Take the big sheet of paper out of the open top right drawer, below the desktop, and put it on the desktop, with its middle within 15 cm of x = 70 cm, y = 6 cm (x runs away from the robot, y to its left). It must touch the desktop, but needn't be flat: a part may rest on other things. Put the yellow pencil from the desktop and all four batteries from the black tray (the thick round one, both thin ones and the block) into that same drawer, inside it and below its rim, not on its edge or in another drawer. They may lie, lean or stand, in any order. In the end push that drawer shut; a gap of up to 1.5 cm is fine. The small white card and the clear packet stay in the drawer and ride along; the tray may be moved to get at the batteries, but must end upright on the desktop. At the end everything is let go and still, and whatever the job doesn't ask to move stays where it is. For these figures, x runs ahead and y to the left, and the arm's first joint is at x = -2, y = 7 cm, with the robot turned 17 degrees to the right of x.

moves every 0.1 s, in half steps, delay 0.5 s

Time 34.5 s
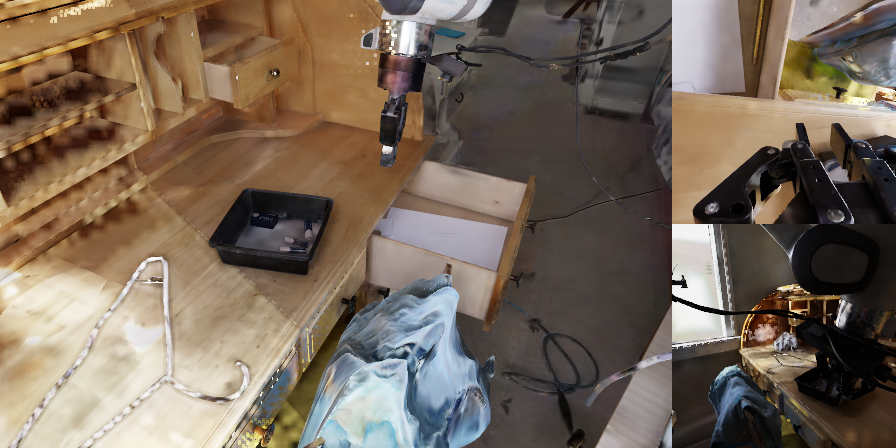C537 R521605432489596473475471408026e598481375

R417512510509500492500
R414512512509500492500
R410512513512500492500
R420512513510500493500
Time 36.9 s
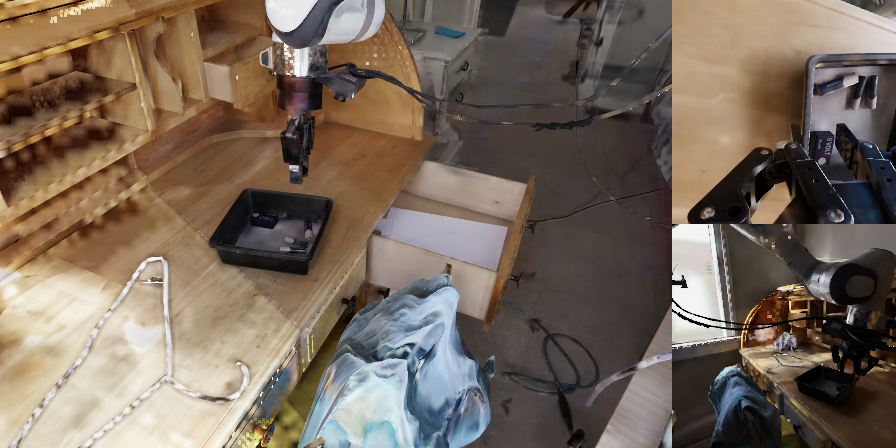C537 R483612430495598481480480404034e577502379

hold
hold
hold
hold
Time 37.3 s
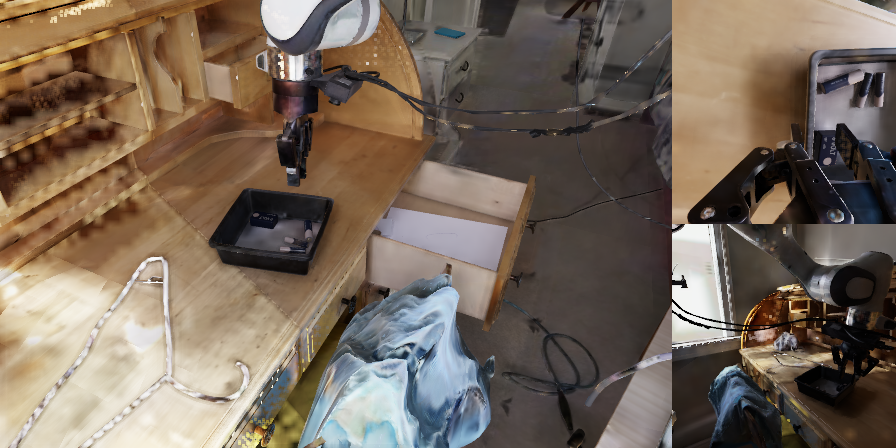C537 R482613430497598483479483404034e576503379

R499506496
R499512496
R497528492
R494538492
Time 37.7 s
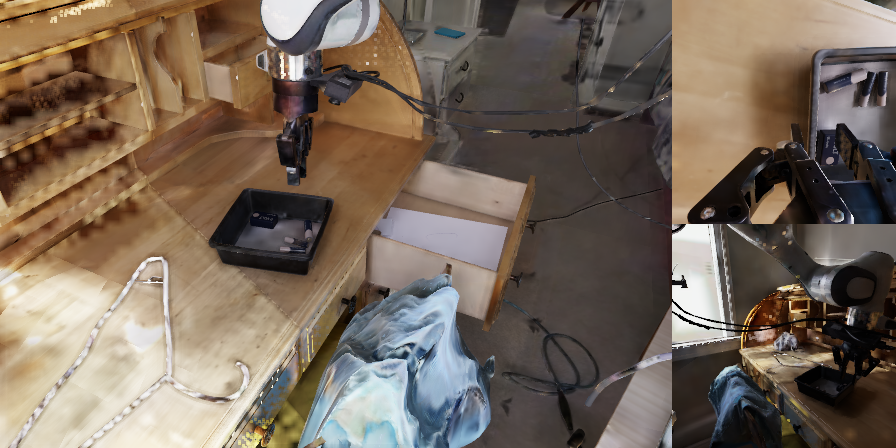C537 R482614431497599483479483404034e576503379

R494542492
R494540492
R494532494
R495526496
R495522496
R495520496
R495520496
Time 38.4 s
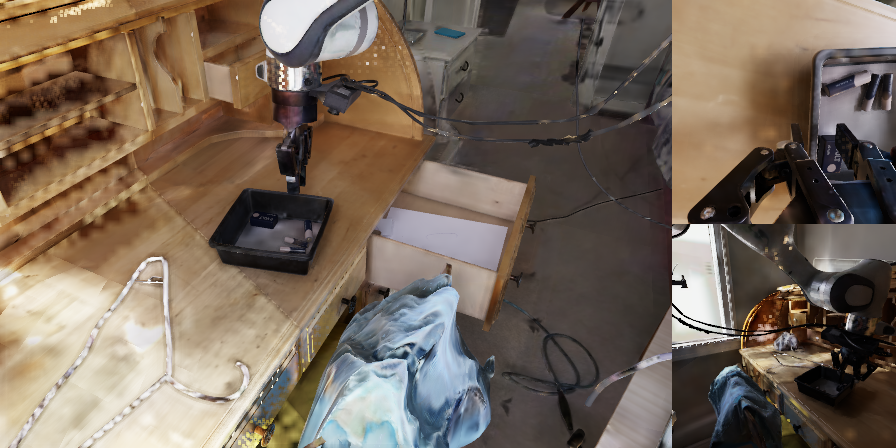C537 R482618430497598483479483404034e575505380

R496518498
R496512501
R496508501
R496504501
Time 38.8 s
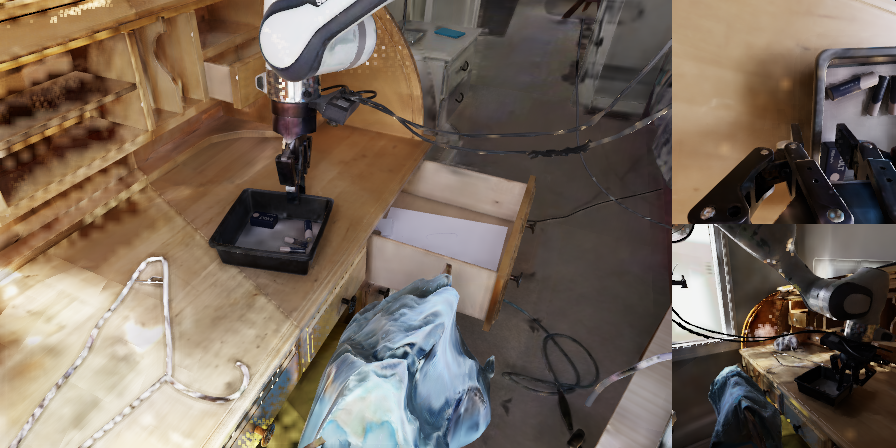C537 R482622429497598483479483404034e574507380

R496502501
R496502501
hold
hold
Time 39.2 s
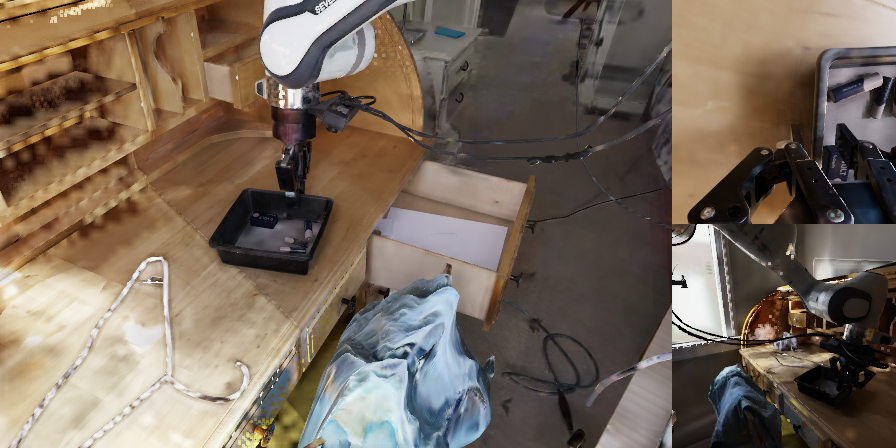C537 R482624429497598483479483404034e573508380

hold
R500502500500500500465
R500500500500500500465
R500500500500500500469
R500498500500500500479
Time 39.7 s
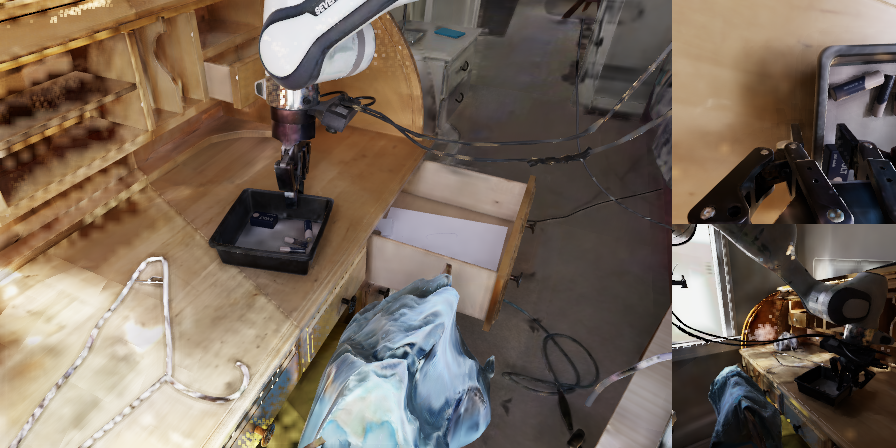C537 R481624429497599483479483404034e573508380

R500500500500500500489
R502500499500498500492
R502500499500498500492
R502500499500498500492
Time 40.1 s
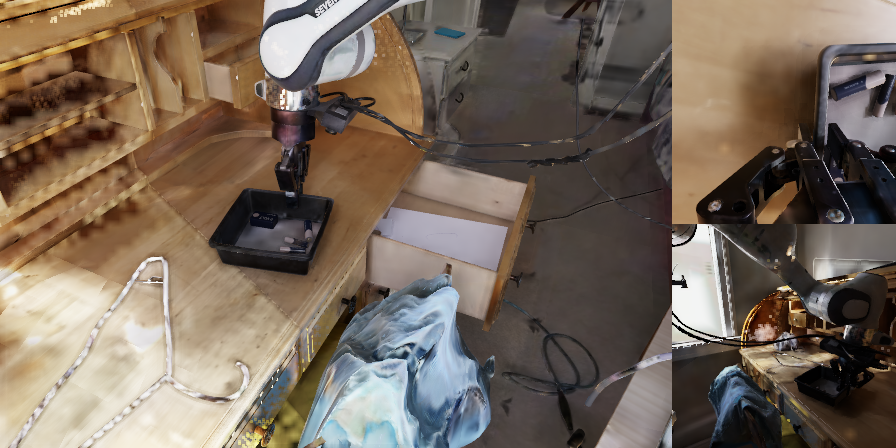C537 R481625429497599483479483404016e573508380

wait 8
R505498504
R507496507
R512496518
R517498529
R527498547
R534498561
R544500579
R551502589
R551502593
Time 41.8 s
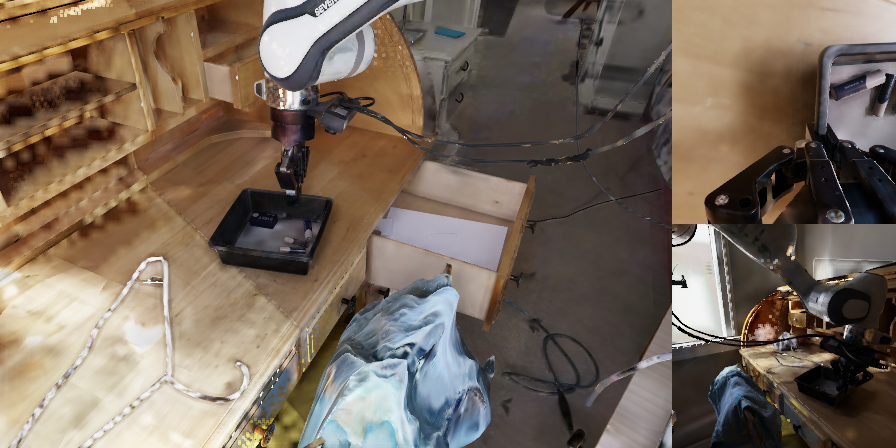C537 R481624429497599483479483404008e573508380

R548504596
R538504581
R535504580
R536504582
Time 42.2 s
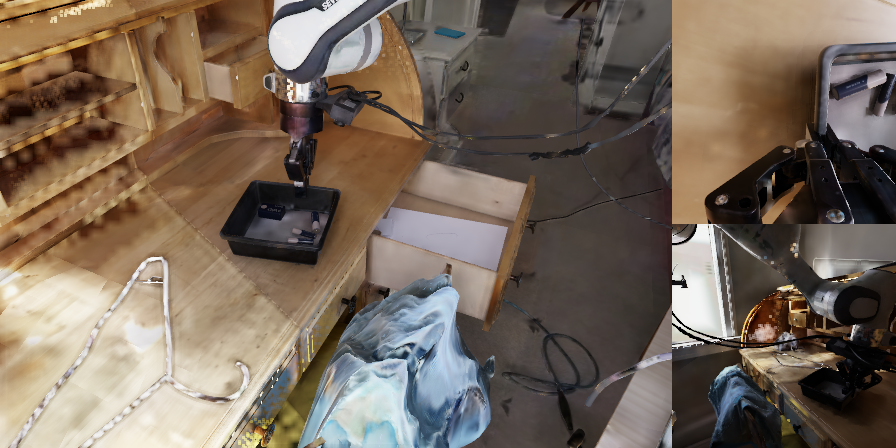C537 R484624435496599484479484404007e575508382

R531504574
R533504577
R531504574
R524504564
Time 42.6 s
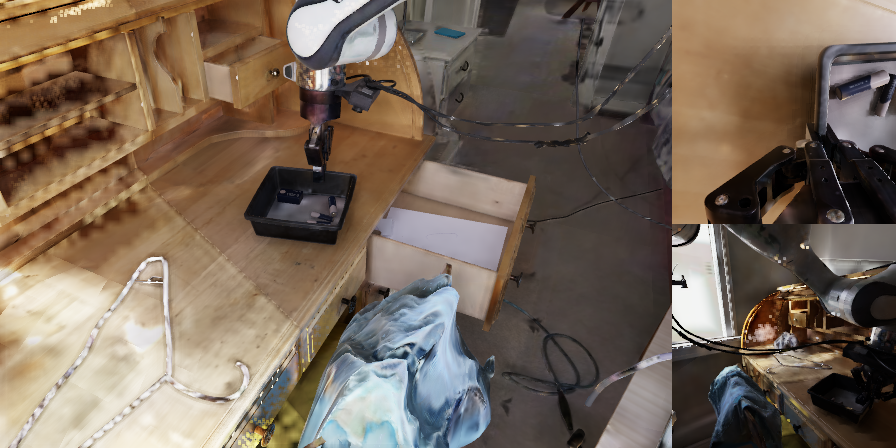C537 R492624449496599484479484404008e578511387

R522504558
R518504551
R516502545
R511502538
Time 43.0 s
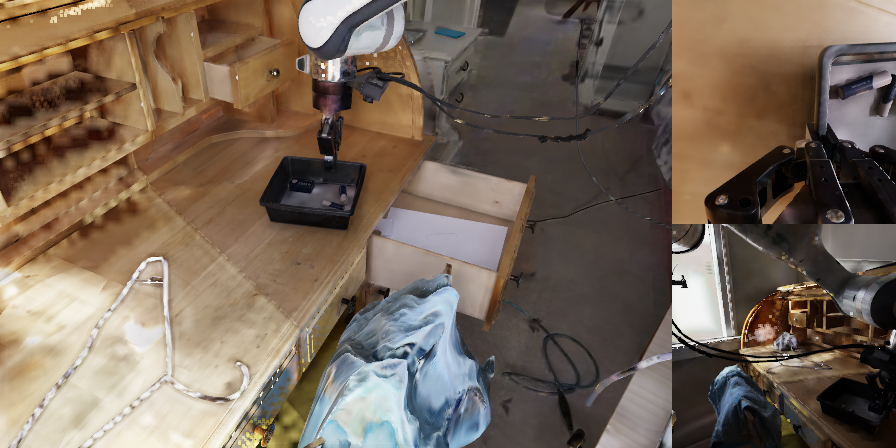C537 R498624459497599484479484404008e579515391

R511502534
R511502531
R511502531
R513502530
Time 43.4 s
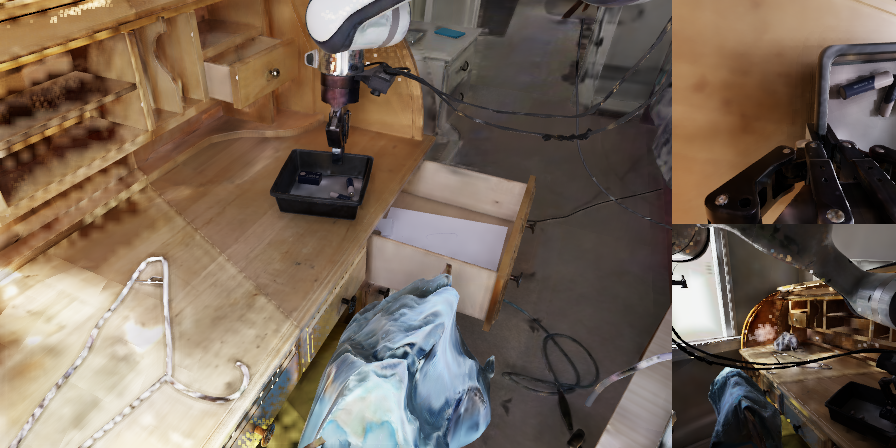C537 R501624466497599484479484404007e580519394

R512504528
R511506527
R509506520
R507506517
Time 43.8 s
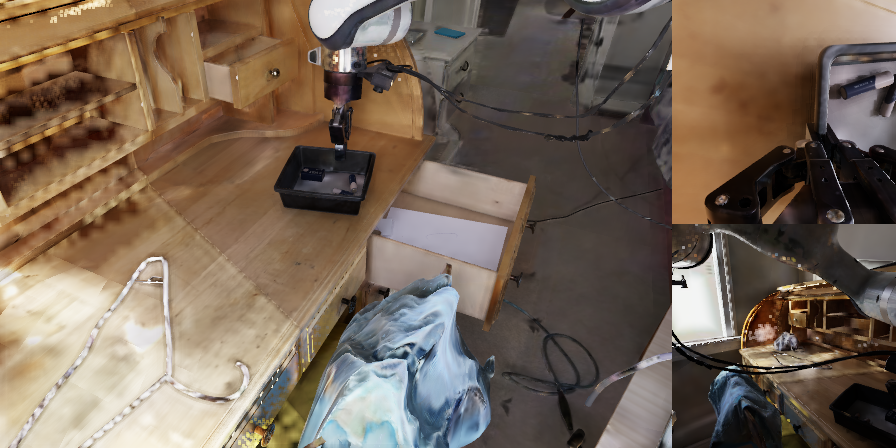C537 R503624469497599484479483404007e581521395

R506506515
R507506514
R507504514
R506504513
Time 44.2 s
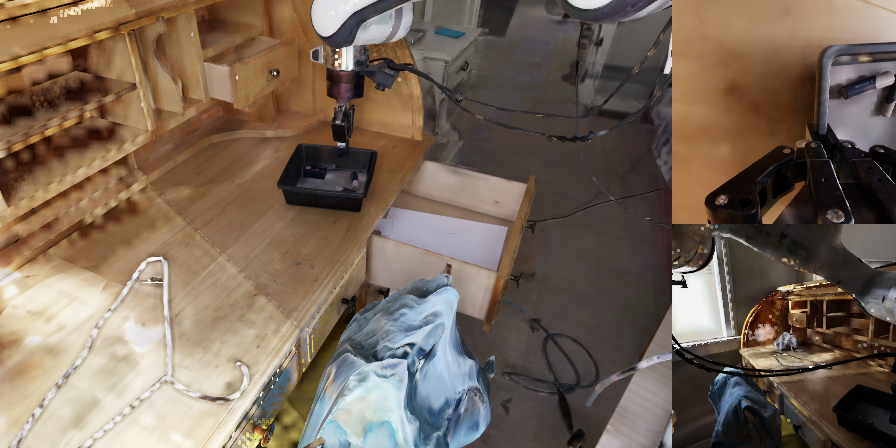C537 R504624471497599484479483404007e581523396

R506504513
R504504509
R501504504
hold
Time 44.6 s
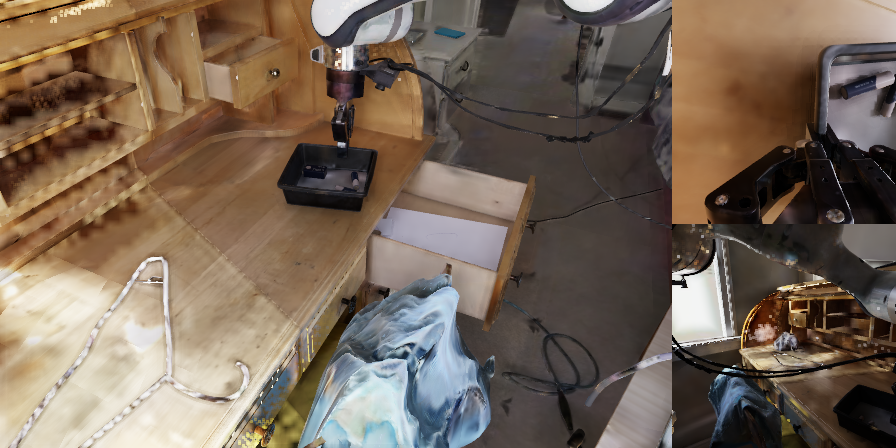C537 R504624472497599484479483404007e581524396

hold
hold
hold
hold
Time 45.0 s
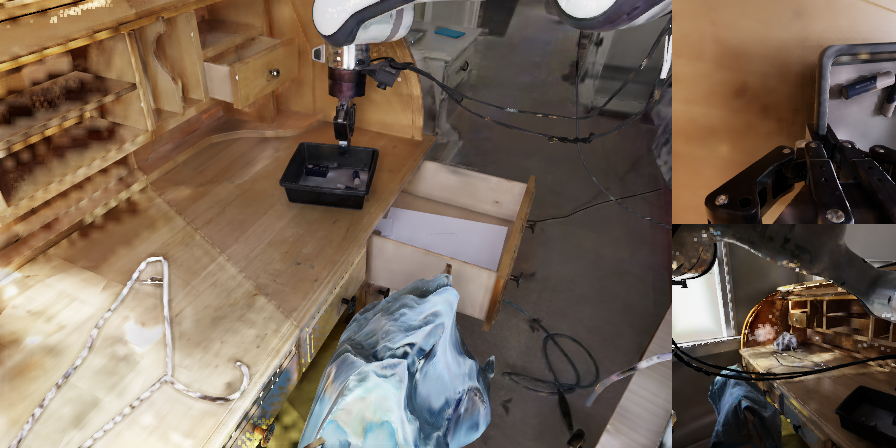C537 R504624473497599483480483404008e581525397

R499502498500502500522
R499502498500502500522
R499500498500502500521
R492494496499500503511
R488488493
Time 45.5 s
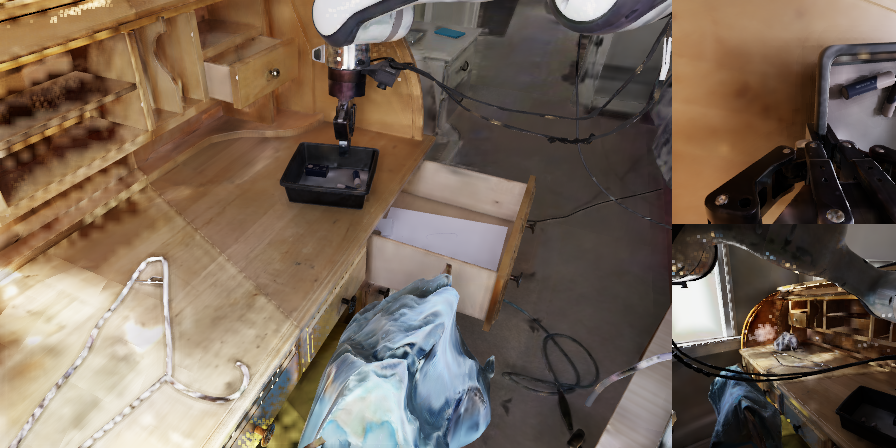C537 R505624474497599483480483404008e581526397

R488486493
R493488493
R497490495
R501492494
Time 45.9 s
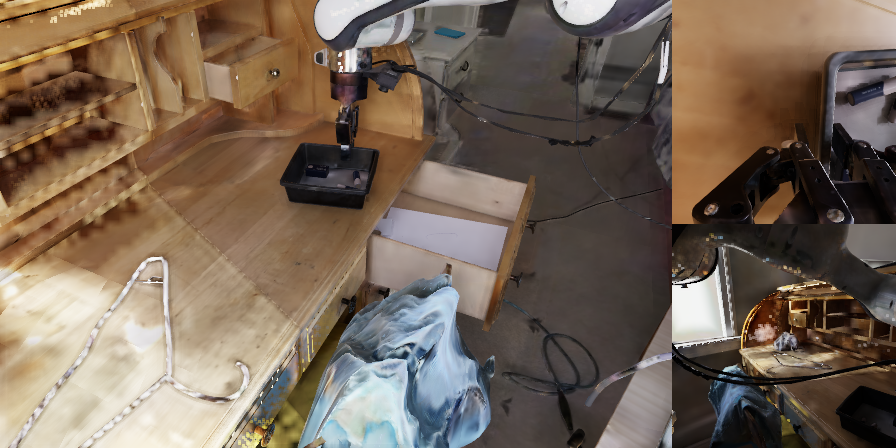C537 R506626474498599483479483404029e581527397

R502494496
R504496495
R504498495
R506482498
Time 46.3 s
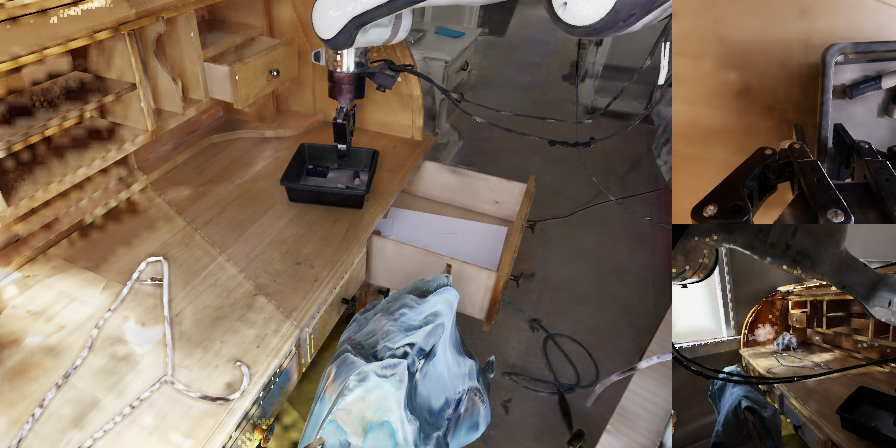C537 R504625474497599484480484403030e581527397

R508466502
R523428499
R537398494
R560410474497502499500
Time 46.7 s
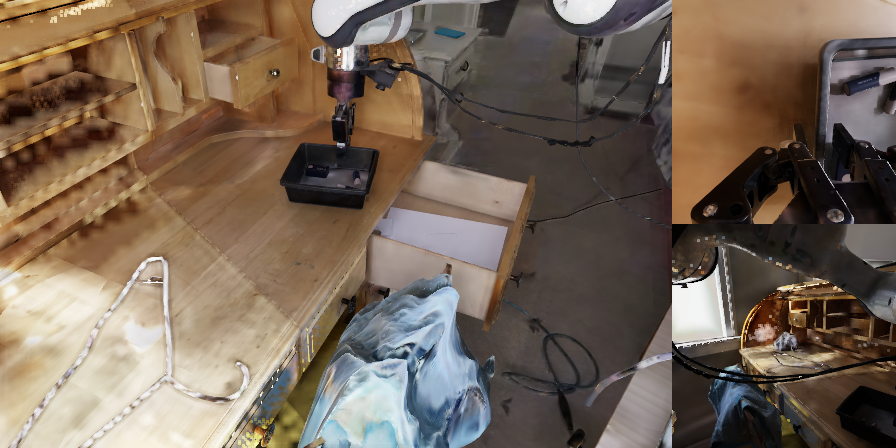C537 R504625474496599484480484403030e581527397

R580434453
R594464436497504499500
R574486442
R577496438
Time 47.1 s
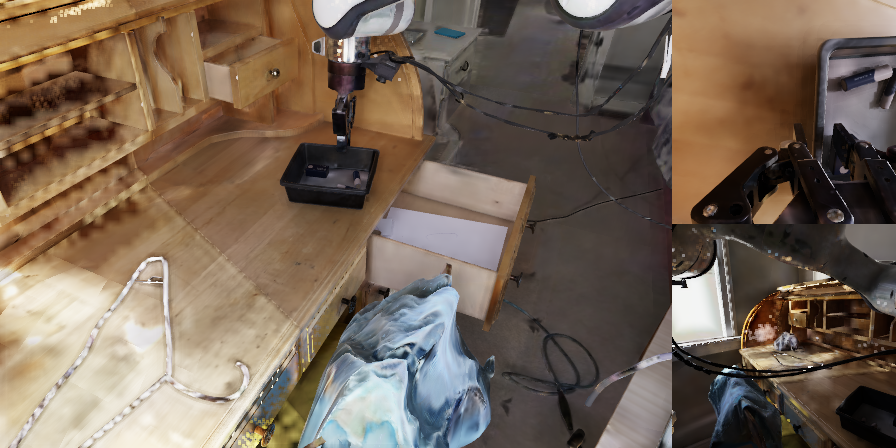C537 R504619475496599485479484403030e582523396

R578496437
R586494434503502501500
R567492450
R571492447
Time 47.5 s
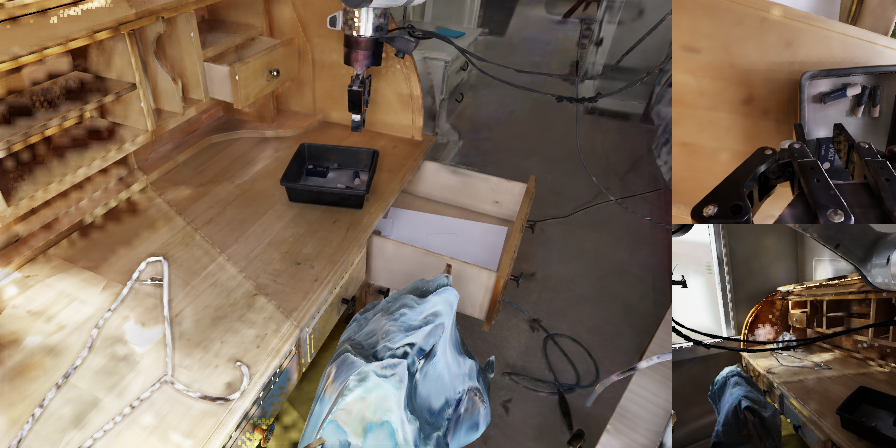C537 R513609472495599484478483404030e587508394

R575492447502502503500
R582496442
R565496456
R565506456504504502500
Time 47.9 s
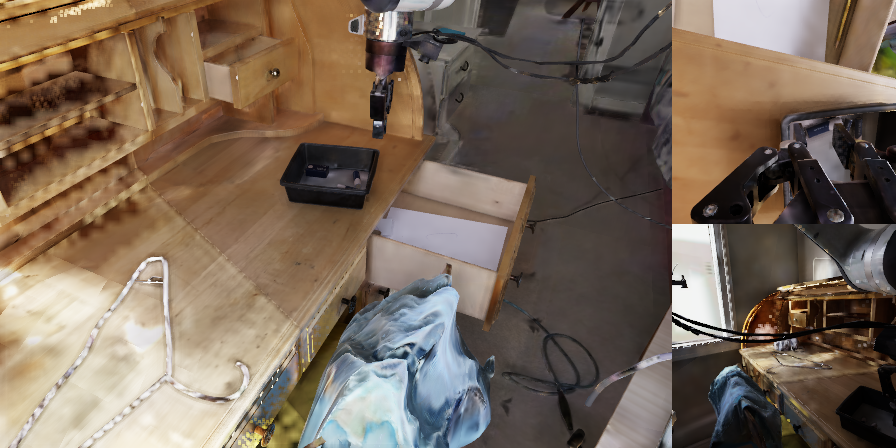C537 R523609465495599484476483404030e593496389

R563516455504504502500
R571526447504504502500
R554518461
R547532466
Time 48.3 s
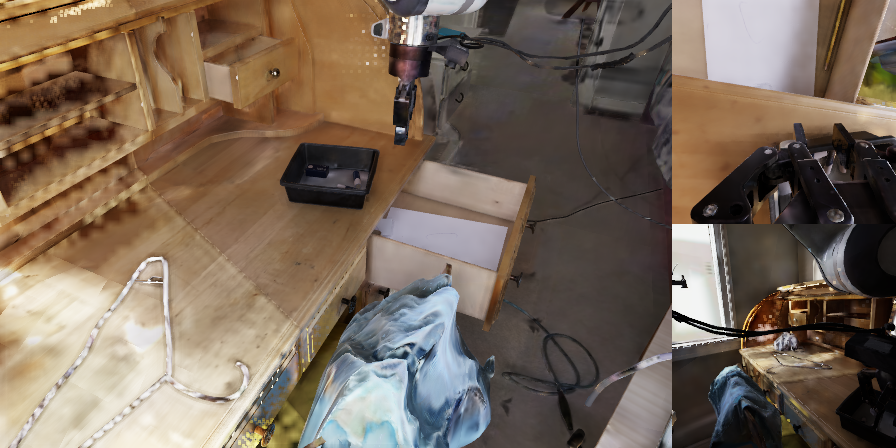C537 R533609458495599484475483405030e598487384

R539544471
R537562470
R528578474
R518588480
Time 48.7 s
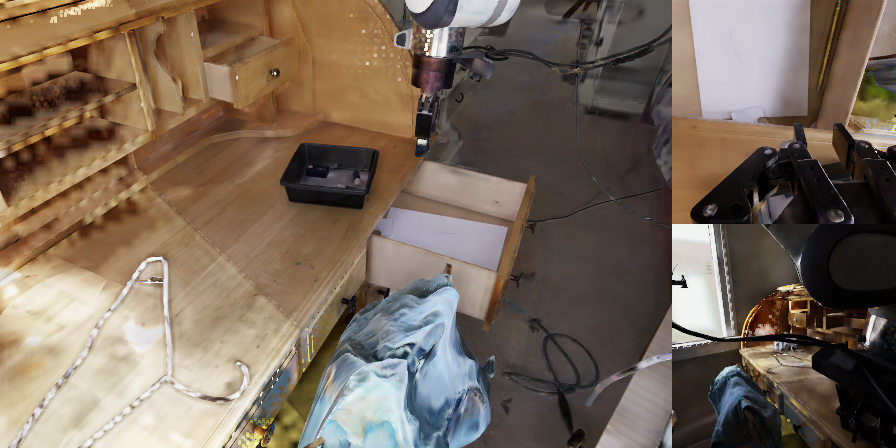C537 R542612450494599484473483405030e602482380

R507596488
R497574499
R491578501
R487582502
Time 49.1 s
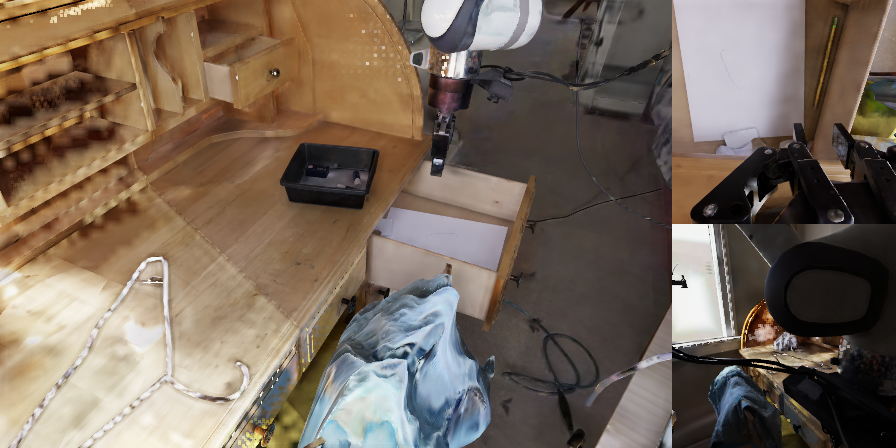C537 R548619444494599484473483405030e603480378

R484592498
R487576502
R483580500
R479580502
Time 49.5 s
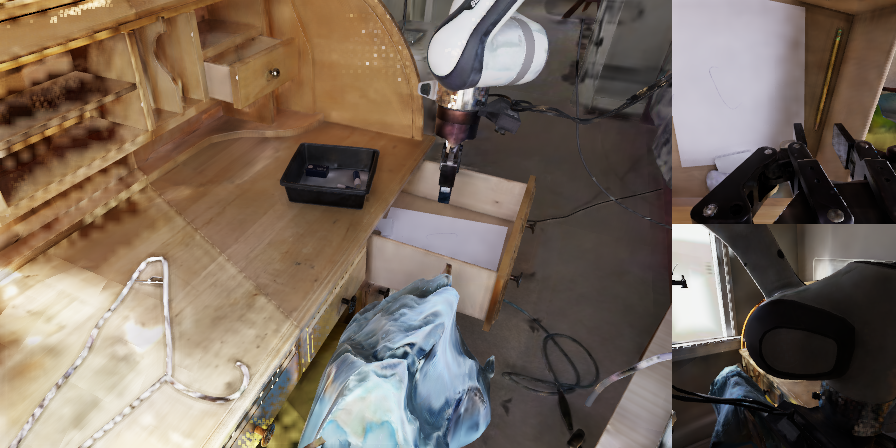C537 R552631440494599485473484405030e601483381

R477580501
R477564506
R475558510
R473552514
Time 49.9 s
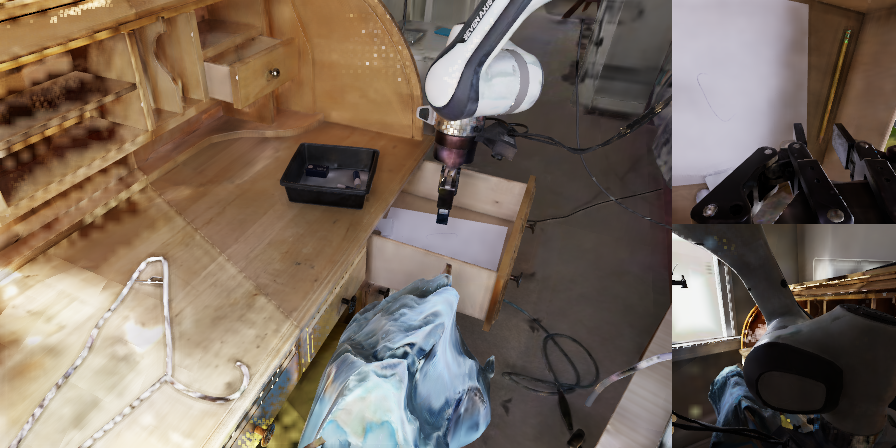C537 R552642438494599485472484405030e598489386

R473548514
R473544514
R475542512
R475538512
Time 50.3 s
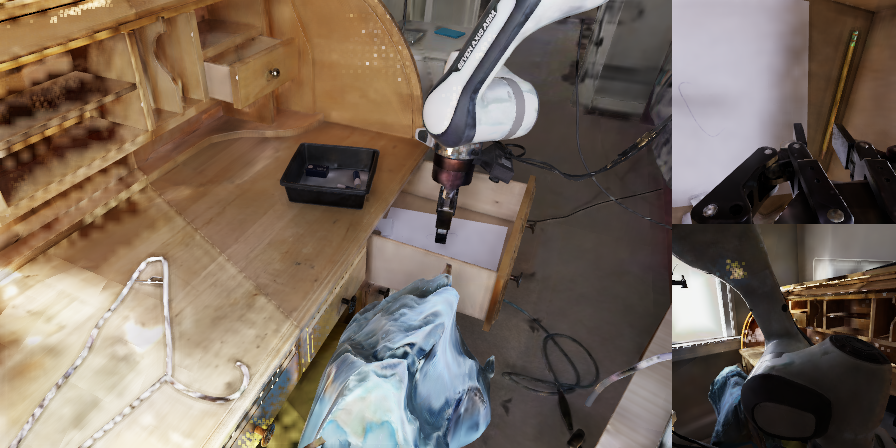C537 R552650435494599485472484405030e596493389

R475536512
R477534513
R477534513
R477528513
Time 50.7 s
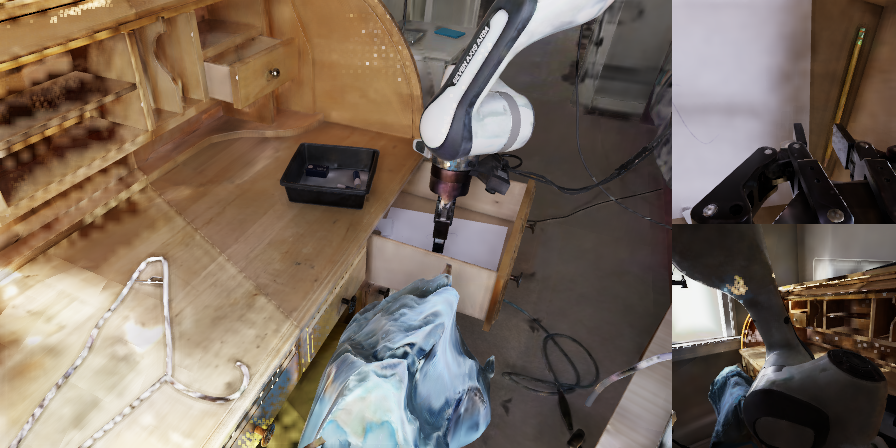C537 R551655434494599485472484405030e595497391

R478524515
R480518516
R480516516
R481514515
